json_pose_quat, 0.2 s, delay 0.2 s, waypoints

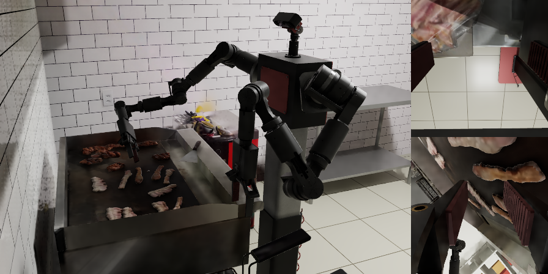R 593 -229 65, -1 89 -46, -55 -39 -74, 36. L 376 464 135, 2 -1 -100, 1 -100 1, 86. Camera 845 1408 756, -32 -88 -34, -94 35 0
{"right": {"position": [0.593, -0.229, 0.065], "rotation": [0.498, -0.818, 0.243, 0.154], "gripper": 0.036}, "left": {"position": [0.376, 0.464, 0.135], "rotation": [0.004, 1.000, 0.004, 0.009], "gripper": 0.086}}

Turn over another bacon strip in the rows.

{"right": {"position": [0.604, -0.228, 0.070], "rotation": [0.514, -0.851, -0.079, -0.064], "gripper": 0.037}, "left": {"position": [0.375, 0.463, 0.134], "rotation": [0.005, 1.000, 0.004, 0.009]}}
